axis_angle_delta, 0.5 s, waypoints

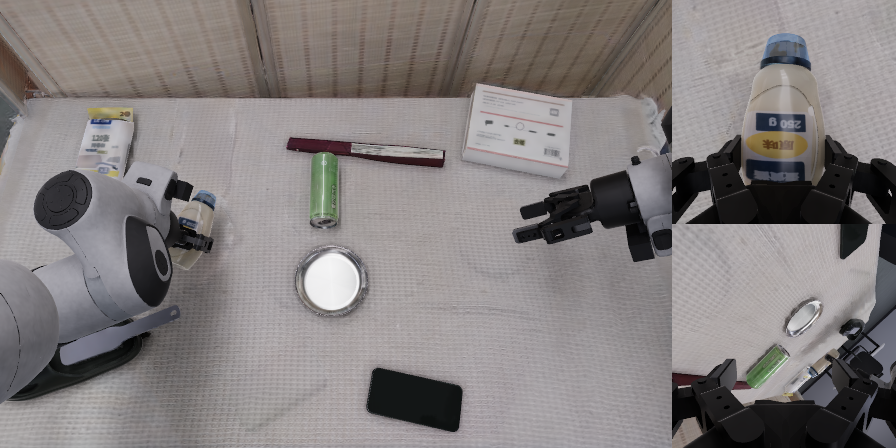R 523 -282 180, -1 80 -60, -69 43 59, 85. L 535 277 92, 25 -8 -97, -29 -96 0, 65. Camera 226 -1 861, 40 1 -92, 0 -100 -1

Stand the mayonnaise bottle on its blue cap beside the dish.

right position: 0.0 0.0 0.0; rotation: 0.45 0.06 0.89 0.1; gripper: 8.5
left position: 0.1 0.1 0.0; rotation: 0.44 -0.07 0.90 0.1; gripper: 2.6
